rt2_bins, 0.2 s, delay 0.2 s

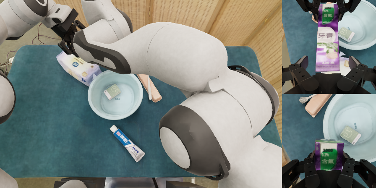R 580 140 176, 0 0 -100, -96 28 0, 49. L 615 262 200, -15 -47 -87, -96 29 1, 85. Camera 142 -19 858, 38 2 -93, 6 -100 1

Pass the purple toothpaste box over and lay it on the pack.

0 128 128 128 128 128 128 228 127 126 124 127 127 129 121
